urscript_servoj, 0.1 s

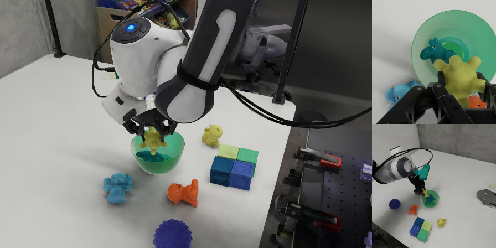R joints 24 34 -22 -124 -19 159 -85, 575 -30 138, 10 -32 -94, -94 -33 1, 45. Camera 259 519 640, 31 -75 -59, -93 -38 0
servoj([0.4180, 0.5854, -0.3917, -2.1700, -0.3329, 2.7750, -1.4894])
rq_move(125)

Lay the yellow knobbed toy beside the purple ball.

servoj([0.4170, 0.5920, -0.3919, -2.1622, -0.3310, 2.7809, -1.4859])
rq_move(240)
